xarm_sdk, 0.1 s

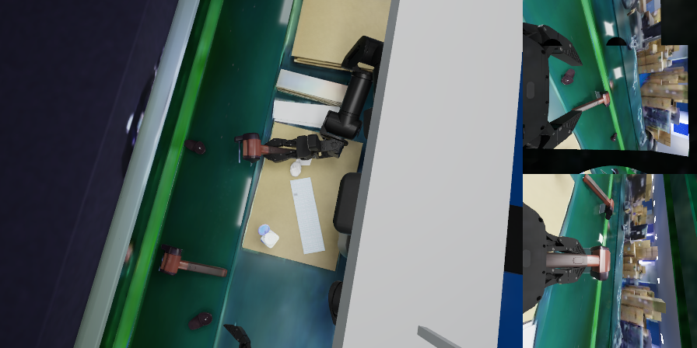R 341 -193 131, 92 21 -32, 22 -98 -1, 31. L 374 454 242, 75 -31 -59, -37 -93 1, 108. Camera 297 104 1308, 4 -17 -98, -98 -22 0
right.set_servo_cartesian([341.1, -193.4, 131.3, -178.2, -71.6, 11.1])
right.set_gripper_position(242)
left.set_servo_cartesian([374.1, 454.3, 241.7, 179.0, -54.1, -21.0])
left.set_gripper_position(850)

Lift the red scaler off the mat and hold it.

right.set_servo_cartesian([354.3, -184.7, 132.5, -178.1, -71.6, 11.9])
right.set_gripper_position(0)
